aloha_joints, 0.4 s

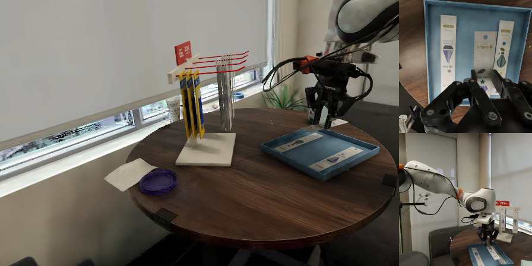R joints -2 0 -10 -119 7 123 87, 560 -95 86, 9 10 -99, 97 -23 6, 32. Camera 302 626 386, 67 -63 -39, -71 -70 -9
[-0.036, 0.006, -0.174, -2.071, 0.129, 2.144, 1.526, 0.37]

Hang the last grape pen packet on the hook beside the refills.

[-0.037, -0.093, -0.198, -2.097, 0.464, 2.183, 1.552, 0.00]
